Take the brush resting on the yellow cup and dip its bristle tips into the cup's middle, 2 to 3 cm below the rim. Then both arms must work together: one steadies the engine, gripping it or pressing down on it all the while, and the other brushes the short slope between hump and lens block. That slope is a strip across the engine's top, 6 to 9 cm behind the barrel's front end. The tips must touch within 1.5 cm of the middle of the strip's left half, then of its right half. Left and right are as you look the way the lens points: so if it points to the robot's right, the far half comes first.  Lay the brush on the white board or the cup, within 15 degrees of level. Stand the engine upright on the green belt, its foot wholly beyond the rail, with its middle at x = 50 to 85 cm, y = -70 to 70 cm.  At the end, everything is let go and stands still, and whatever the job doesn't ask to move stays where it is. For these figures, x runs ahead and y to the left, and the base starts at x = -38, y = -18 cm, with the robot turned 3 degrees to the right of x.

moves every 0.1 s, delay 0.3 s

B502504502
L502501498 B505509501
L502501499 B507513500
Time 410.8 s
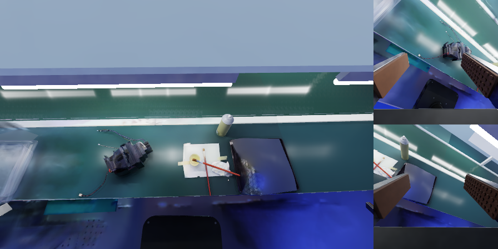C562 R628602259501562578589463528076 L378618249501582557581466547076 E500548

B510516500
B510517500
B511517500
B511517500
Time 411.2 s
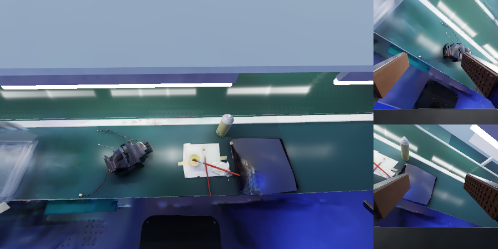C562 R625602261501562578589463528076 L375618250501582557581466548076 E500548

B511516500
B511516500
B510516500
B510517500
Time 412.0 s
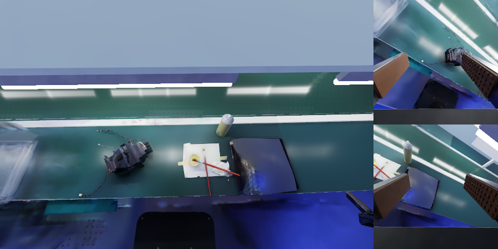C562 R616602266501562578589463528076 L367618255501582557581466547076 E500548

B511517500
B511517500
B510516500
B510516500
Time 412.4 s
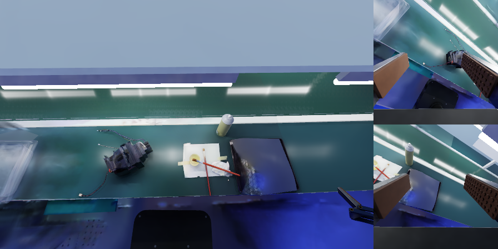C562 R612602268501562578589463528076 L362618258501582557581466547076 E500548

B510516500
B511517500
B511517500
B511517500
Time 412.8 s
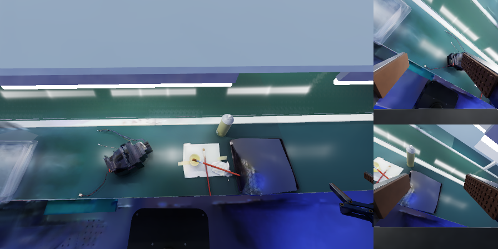C562 R608602271501562578589463528076 L358618260501582557581466547076 E500548

B511517500
B510517500
B510517500
B510517500
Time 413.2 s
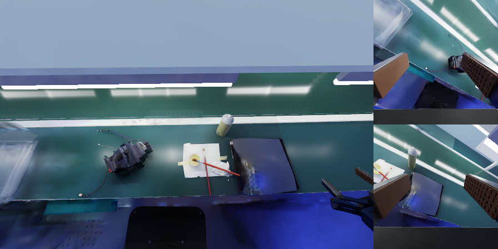C562 R603602274501562578589463528076 L354618263501582557581466547076 E500548

B510516500
B511516500
B511516500
B511517500
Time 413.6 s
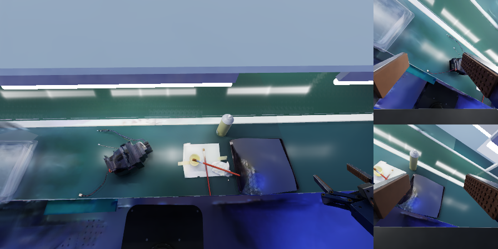C562 R599602276501562578589463528076 L349618265501582557581466547076 E500548

B511517500
B510517500
B510517500
B510517500
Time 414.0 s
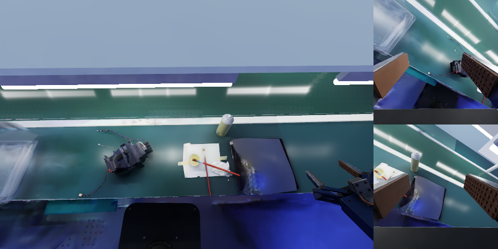C562 R594602279501562578589463528076 L345618268501582557581466547076 E500548

B508512500
B506508500
B503504500
hold
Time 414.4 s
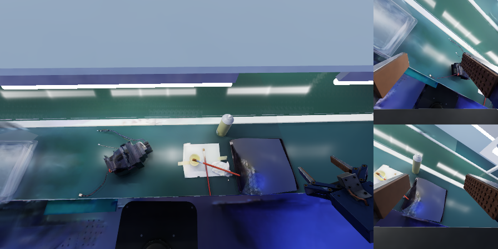C562 R590602281501562578589463528076 L340618270501582557581466547076 E500548

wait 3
L499499503
L498498507501499500500
L497499510501498501500
L498500513501498500500
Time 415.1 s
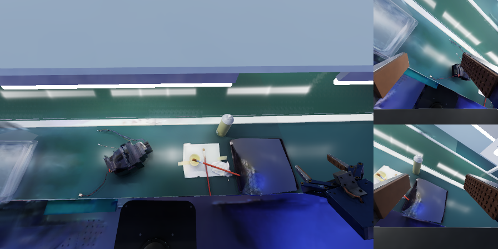C562 R589602282501562578589463528076 L340618272502582557581466547076 E500548

L500502514500498500500
L503503516500498499500
L507506518500499498500
L510510518499499497500
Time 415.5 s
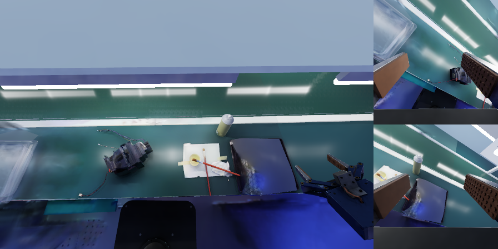C562 R589602282501562578589463528076 L339617278500581559579464550076 E500548

L515514517498499495500
L519519515497499493500
L523523513497499491500
L525528509496498490500
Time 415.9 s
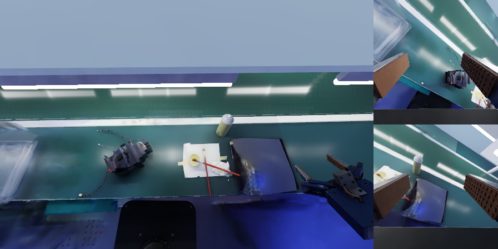C562 R589602282501562578589463528076 L344620286504580559576459551076 E500548

L527530507495497489500
L528533503493497487500
L529534499493496486500
L526533496493494487500
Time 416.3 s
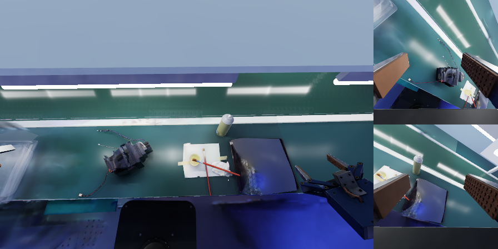C562 R589602282501562578589463528076 L356630292515581556566450556076 E500548

L525531494492494487500
L523529494493494487500
L519526493494494489500
L514524491493494491500
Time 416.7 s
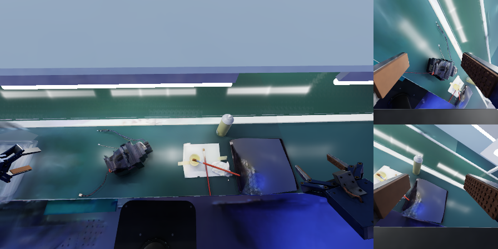C562 R589602282501562578589463528076 L368643292529582550550443565076 E500548

L512518493495495492500
L508513495497496494500
L504508496498497497500
L501503498
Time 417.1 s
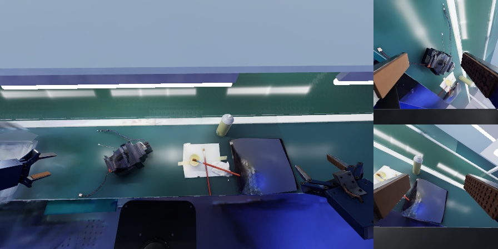C562 R589602282501562578589463528076 L375652290537580546534442574076 E500548

hold
hold
hold
hold
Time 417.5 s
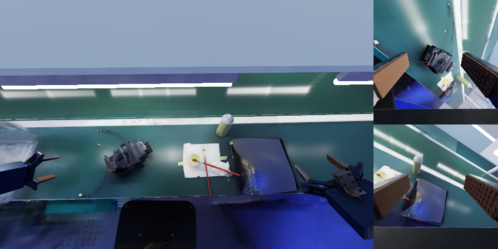C562 R589602282501562578589463528076 L376655289538580546530442576076 E500548

L499502503
L498506511503502501500
L497512521507504502500
L498519527508506501500
L502525529510508500500
L506530527511509499500
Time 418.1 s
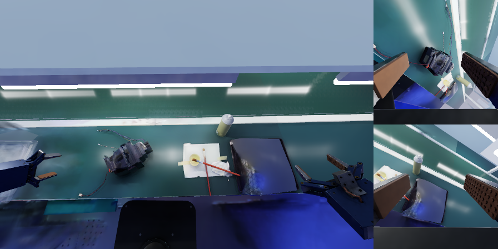C562 R589602282501562578589463528076 L375657294538578549533439572076 E500548

L516535521512512498500
L524538512511513496500
L530537502511513494500
L538535490510514492500
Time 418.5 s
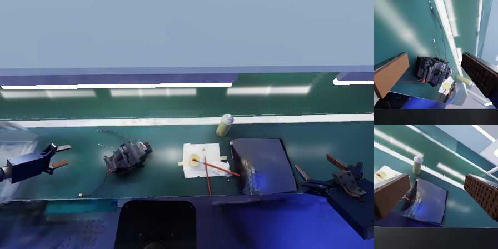C562 R589602282501562578589463528076 L378668307547568557541426554076 E500548

L539533480508513491500
L536527475507512491500
L531521473505510492500
L524516476504507494500
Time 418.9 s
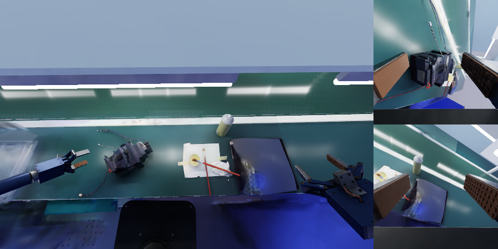C562 R589602282501562578589463528076 L393683304565552555541415532076 E500548

L515509485502504496500
L506504494
hold
hold
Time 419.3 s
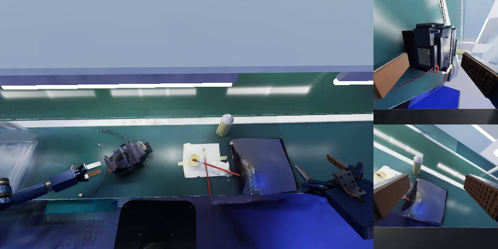C562 R589602282501562578589463528076 L403689294576542550536409522076 E500548

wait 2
R502499501
R507498503501503499500
R515496505501506498500
R521493507501507497500
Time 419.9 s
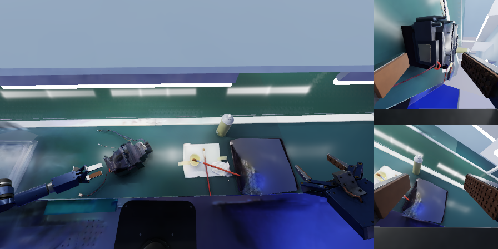C562 R589602282500562578588463529076 L404689294576542550536409522076 E500548

R525491509502509495500
R527489512503510495500
R527488514503509494500
R525488516503508493500
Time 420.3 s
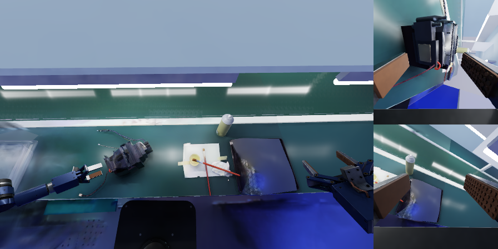C562 R597599286512559580589459517076 L404689294576542550536409522076 E500548

R520486520504506493500
R515488522504504493500
R506491525504501494500
R497496527503498495500
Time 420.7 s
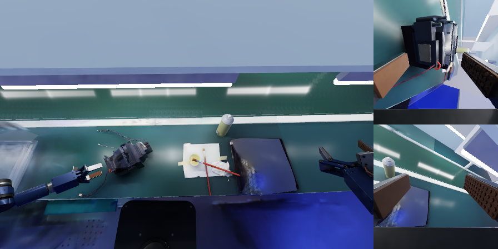C562 R608592293527552581587451503076 L404689294576542550536409522076 E500548

R489504527502496496500
R481512527501494498500
R474520525500492501500
R469526521499491503500
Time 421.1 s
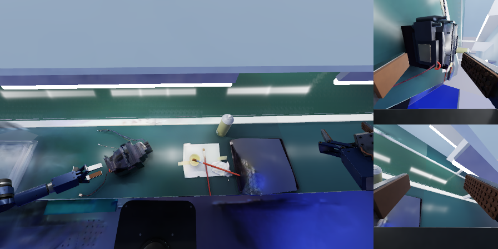C562 R607589305529544585583445500076 L404689294576542550536409522076 E500548

R467534516497491504500
R465537511496491506500
R465537506495491507500
R468537502494492507500
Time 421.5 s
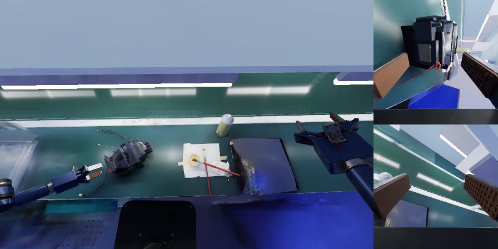C562 R594598315515545588585449511076 L404689294576542550536409522076 E500548

R472533499495494507500
R477527497496495507500
R483520496496496505500
R491512497497499503500
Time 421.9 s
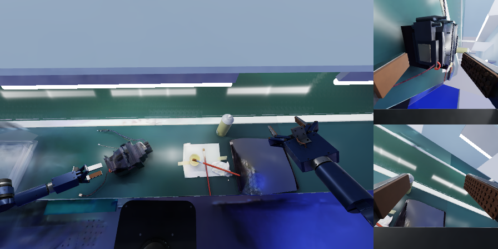C562 R580613317500551586589460524076 L404689294576542550536409522076 E500548

R496505499
hold
hold
hold
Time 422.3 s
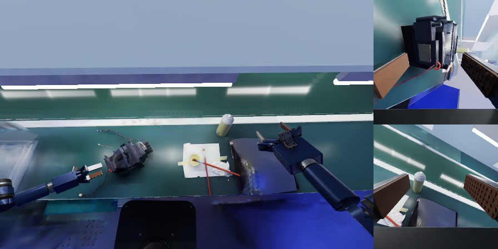C562 R575619316494554584590466528076 L404689294576542550536409522076 E500548

hold
R500499503501499499500
R501500512502497499500
R500503522503494499500
R495508529504491499500
R489516532504487499500
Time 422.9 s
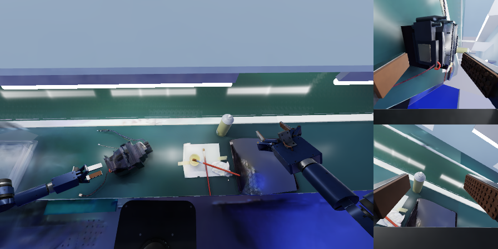C562 R575618318493553585589465529076 L404689294576542550536409522076 E500548

R479529530502482499500
R471544522499480500500
R463559509496478502500
R456573493493475504500
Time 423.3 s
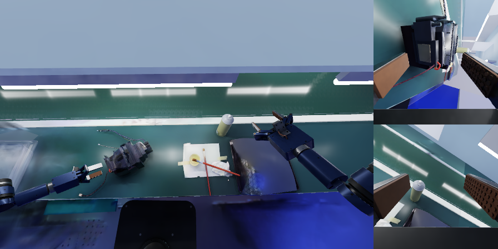C562 R571624332477548585581461544076 L404689294576542550536409522076 E500548

R456582476489474504500
R458585458486474503500
R465583447484477504500
R470575440484479504500
